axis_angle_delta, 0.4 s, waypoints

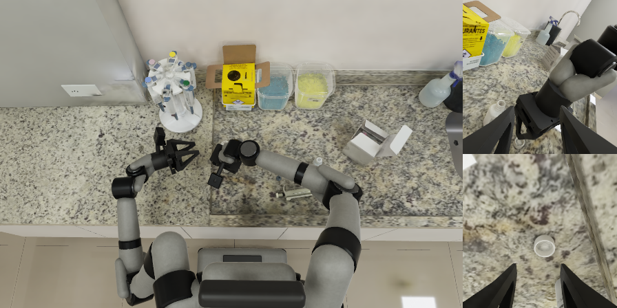R 411 58 48, 1 -1 -100, 42 91 -1, 40. L 418 165 193, 37 -93 -8, -81 -36 47, 43. Camera 15 27 1242, 35 2 -94, 1 -100 -1

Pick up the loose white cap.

right position: -0.1 0.8 -2.9; rotation: 0.52 0.25 -0.82 1.4; gripper: 4.1
left position: 0.0 0.1 -0.1; rotation: -0.18 0.40 0.90 0.2; gripper: 4.3
